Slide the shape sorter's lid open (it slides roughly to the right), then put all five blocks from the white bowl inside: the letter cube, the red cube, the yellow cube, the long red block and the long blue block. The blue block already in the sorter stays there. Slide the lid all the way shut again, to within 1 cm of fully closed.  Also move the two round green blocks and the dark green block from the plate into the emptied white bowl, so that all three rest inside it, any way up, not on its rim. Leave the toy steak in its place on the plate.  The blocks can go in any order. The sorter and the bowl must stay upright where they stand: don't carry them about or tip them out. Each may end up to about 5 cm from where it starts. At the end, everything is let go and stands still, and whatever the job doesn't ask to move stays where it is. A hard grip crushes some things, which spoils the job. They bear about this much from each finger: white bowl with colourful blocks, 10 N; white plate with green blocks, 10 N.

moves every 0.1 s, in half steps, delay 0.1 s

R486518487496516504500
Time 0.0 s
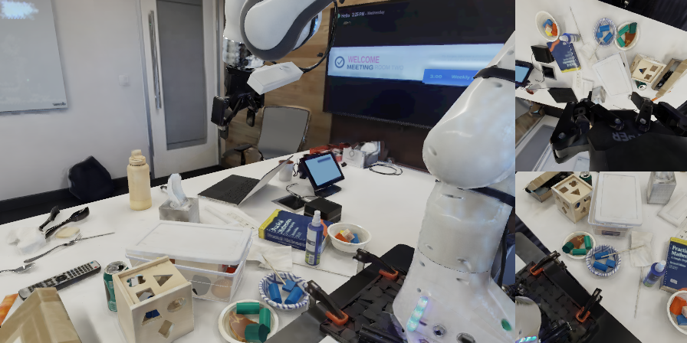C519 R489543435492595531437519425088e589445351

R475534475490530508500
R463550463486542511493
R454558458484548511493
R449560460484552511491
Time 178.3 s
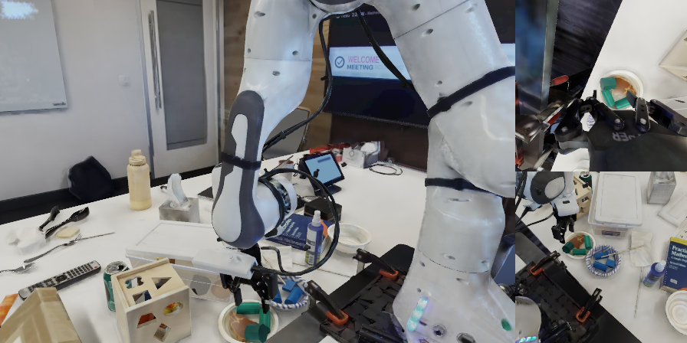C519 R502636395517598491414519548070e528469378

R508572494493486486500
R514588495496490490500
R516580495498494492500
R514566497500496496500
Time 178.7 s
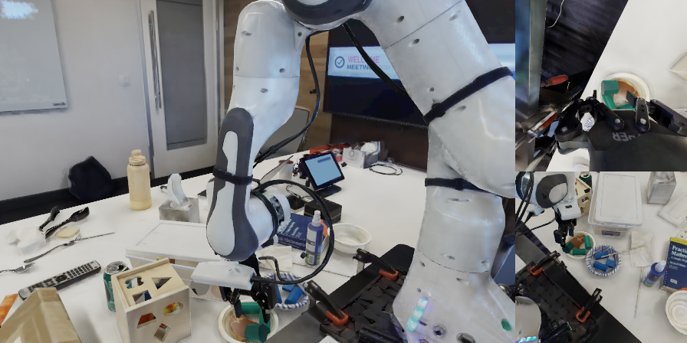C519 R503645394522597489413525543070e523475379

R506542500
R502520502
R500506502
hold
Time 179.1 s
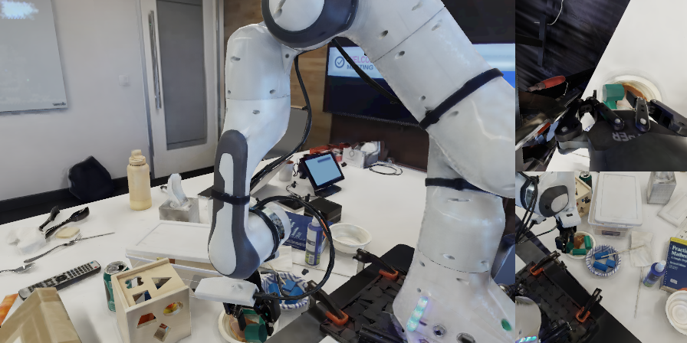C519 R505652393524596489413526543070e518481381

R498498502
R498498502
R500498502500498502460
R500498502500498500460
R502498502500498500460
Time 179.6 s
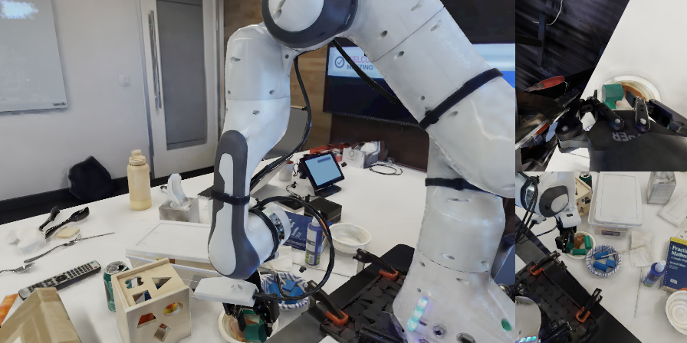C519 R505652393523597489413526542062e518482381

R502498502500498500460
R502498500500498500460
R502498500500500500460
R502496500500500500460
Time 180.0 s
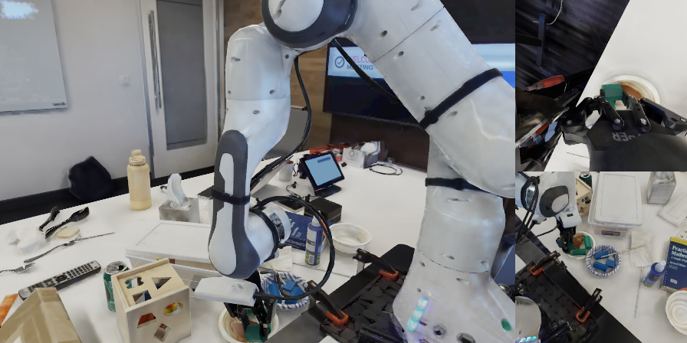C519 R505652393523597489413526542043e519482381

R502496500500500500460
hold
hold
hold
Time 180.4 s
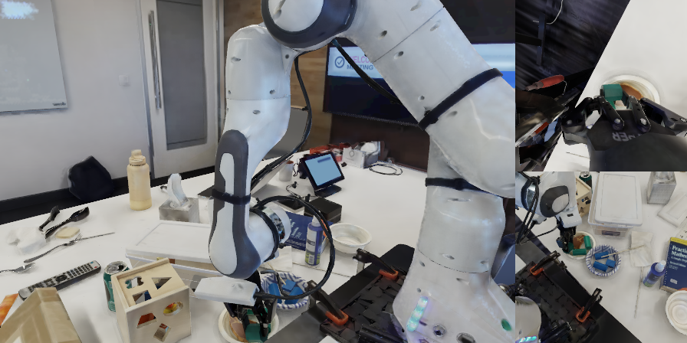C519 R505652393523597489413526541043e519481381

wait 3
R504490498500500498490
R508482496498500496490
R508446496
R510412496
R529388515502500500490
R549376532504498506490
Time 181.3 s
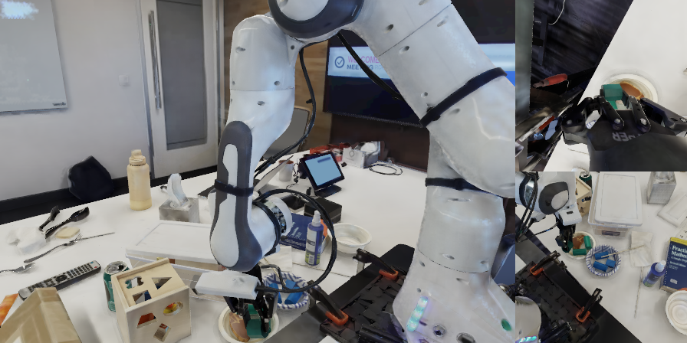C519 R505646394523597489412526541043e522477381

R568396545504496508490
R580420551502494508490
R578442557502492510490
R576456563504492510490
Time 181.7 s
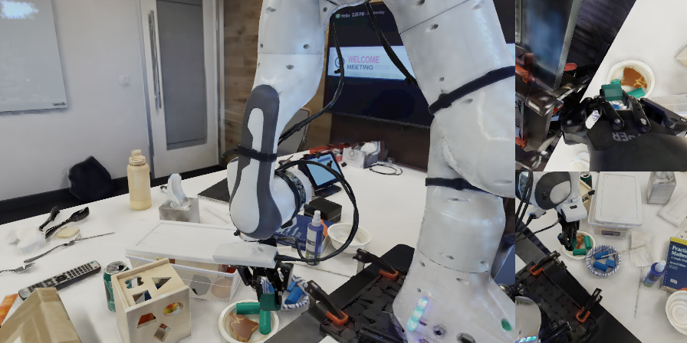C519 R514633400519598491411522540043e534465380

R572462567504492512490
R568464567504490512490
R563464568504490512490
R563462568506490512490
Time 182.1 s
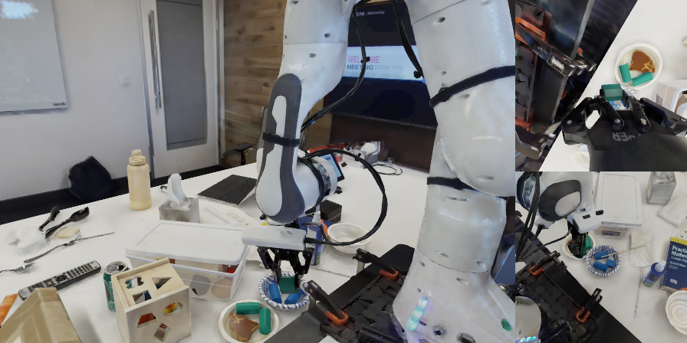C519 R524629408515599492409517538043e541460385

R563462568506490512490
R563462568506490512490
R563462570506490512490
R563462572506492512490
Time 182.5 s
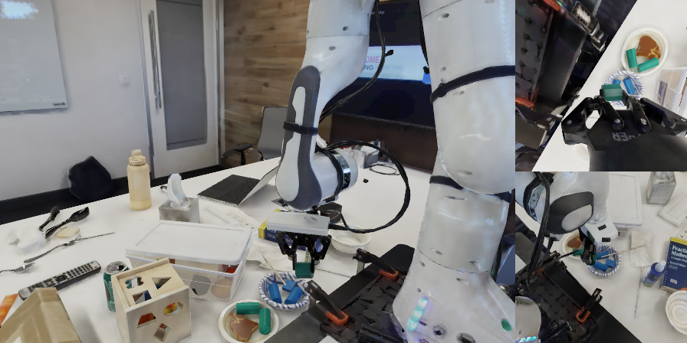C519 R534625418510599495407511535043e550457389

R563462572506492512490
R561464574506490512490
R559466572506490512490
R557468574506490510490
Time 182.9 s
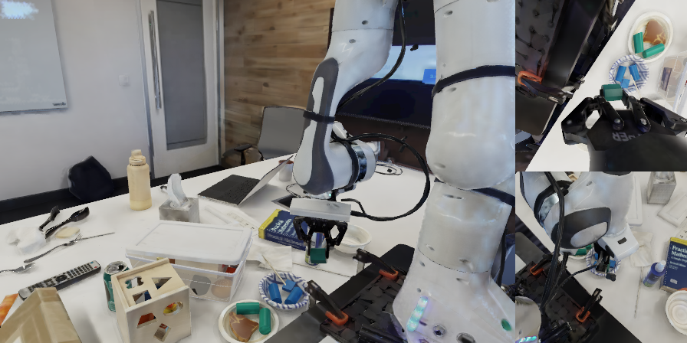C519 R546620429504600497405505532043e561454393

R555472576504490508490
R555476578504490506490
R551480582502490504490
R549484588500488502490
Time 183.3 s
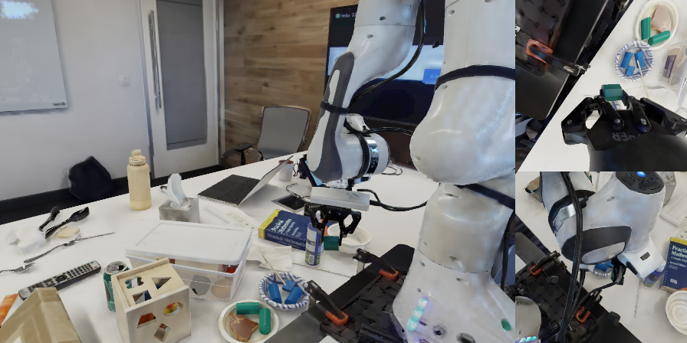C519 R556617439500600500404500529043e570452395

R545488590498488500490
R545494594498490500490
R546500596498490500490
R548506596496490500490
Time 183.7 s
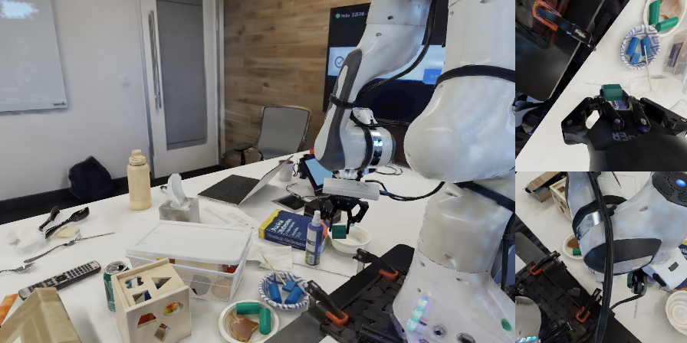C519 R563615449499600502403499525043e574452397

R548516598496490500490
R544522602496490500490
R540528602496488502490
R534534603494488502490
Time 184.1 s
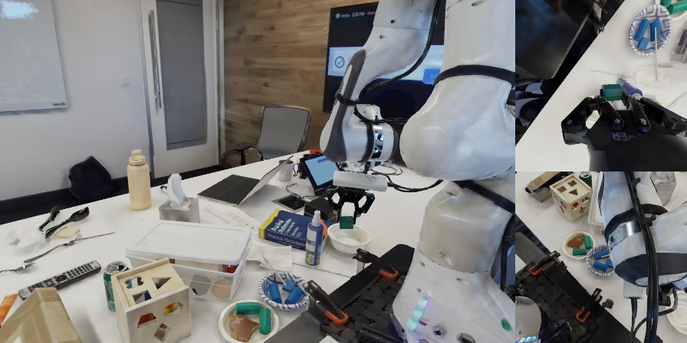C519 R572614463499600503402498521043e578454402

R530538603494490502490
R528540605494490502490
R524544605496490502490
R520548605496490502490
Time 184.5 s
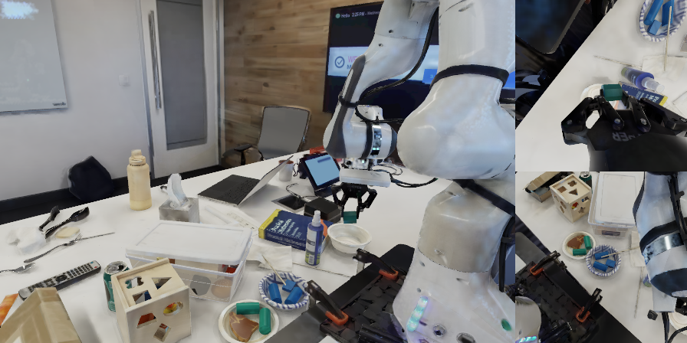C519 R579616476499600503401498517043e580459409

R518548599496490502490
R509544578494492502490
R505542568494494502490
R502538560496494502490
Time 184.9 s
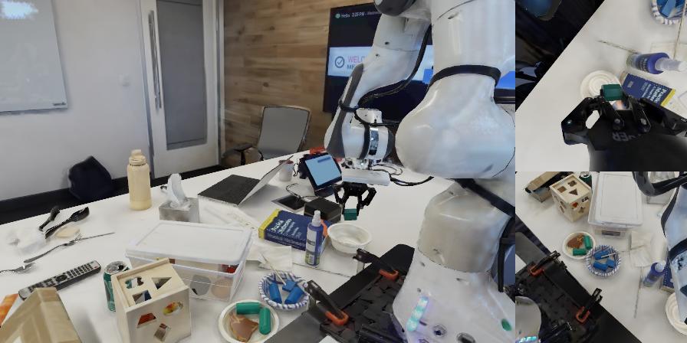C519 R583620488498600503401498514043e582464417

R500536556496494502490
R500534550496494502490
R498530542494494502490
R497528536494494502490
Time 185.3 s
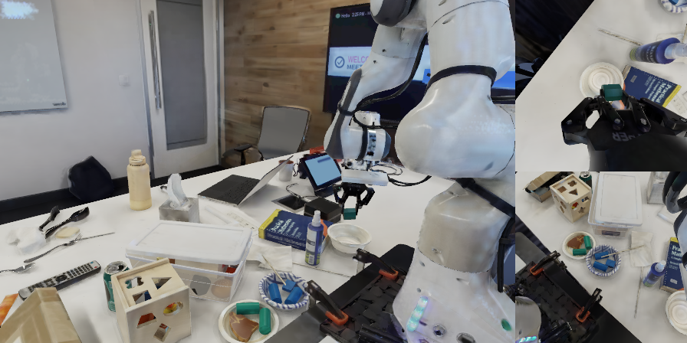C519 R584623494498600504401498513043e583468421

R497526534494494502490
R497526532496494502490
R497526530496494502490
R495526528496496502490
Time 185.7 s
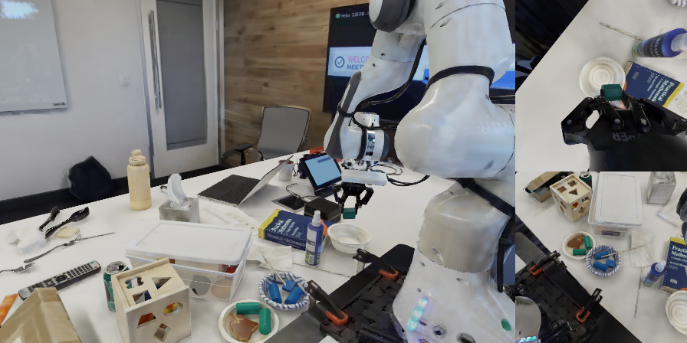C519 R585624498498600504401497511043e583471423

R493524522496496502490
R491522516494496502490
R492518512494496502490
R492518510494496502490
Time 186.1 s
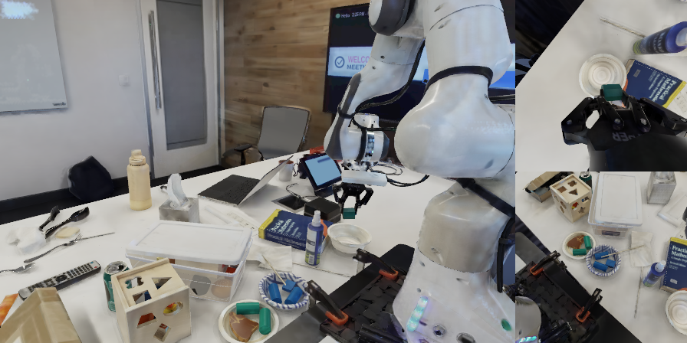C519 R585625500498600504401497511043e584472425

R492516510496496502490
R492516508496496502490
R492516508
R496512506
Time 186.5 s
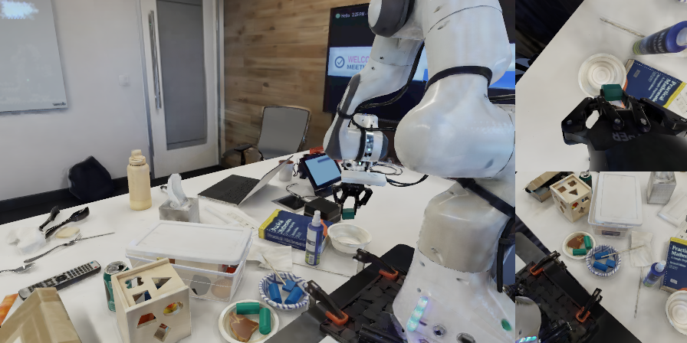C519 R585626500497600502401497510043e584473425

R498508504
R498502502
hold
R498496498
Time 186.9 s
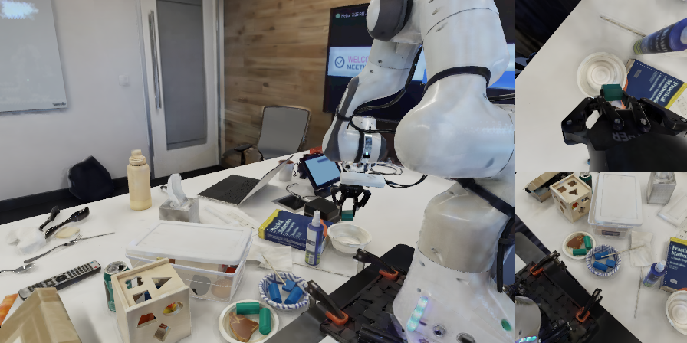C519 R584628501497600502400497509042e584474427

R498496498
R498496498
R498496498
R498496498
R500496498
R500496498
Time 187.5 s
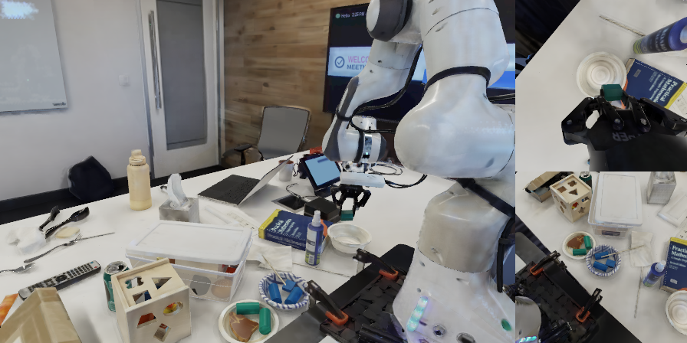C519 R584628501497600502401497509042e584475427

R500496498
R500496498
R500496498
R500496498
R500496498
R500498496
R500498496
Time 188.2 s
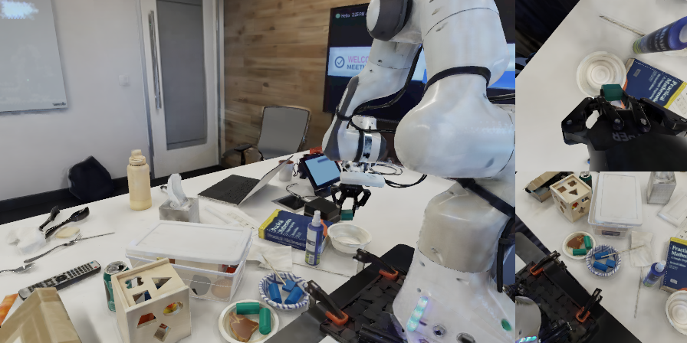C519 R584627502497600502401496510042e584475427

R500500496
R500500496
R510522504498500496490
R520544513496498494490
R523568517496498494490
R523588523496498492490
R519602527498498492490
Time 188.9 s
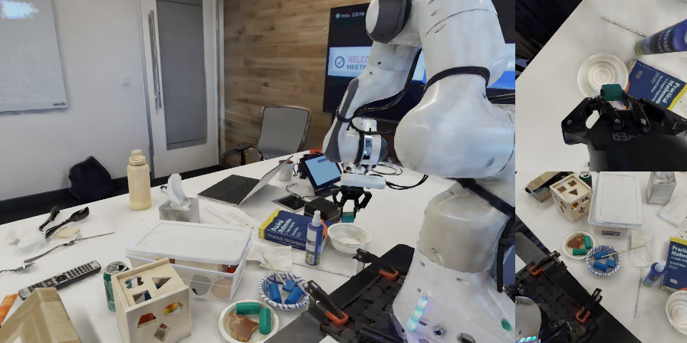C519 R585630501497600500401497510042e584476428

R513608527500498494490
R511598528502498494490
R511586528504498494490
R509570528506498494490
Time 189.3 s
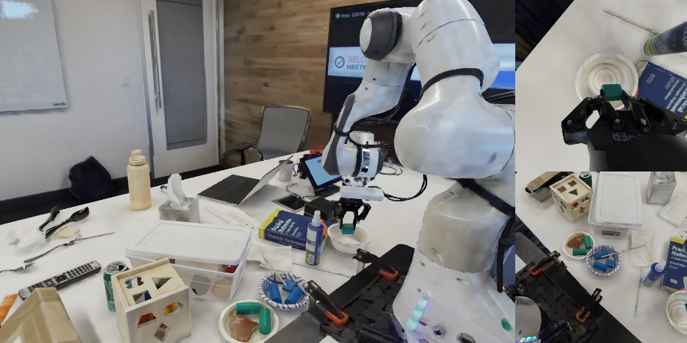C519 R586642500498600497400498510042e584485434

R509560528506498496490
R507544526506498496514
R507534526506498496507
R507526524506498496507
